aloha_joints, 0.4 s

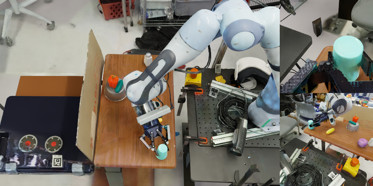R joints -13 39 20 -113 42 112 35, 460 233 48, -44 74 -51, 86 51 -1, 45. Camera 517 695 1250, 4 -52 -85, -100 -8 0
[-0.232, 0.678, 0.346, -1.978, 0.742, 1.957, 0.607, 0.51]

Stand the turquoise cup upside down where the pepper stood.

[-0.216, 0.705, 0.335, -1.968, 0.743, 1.990, 0.602, 0.05]
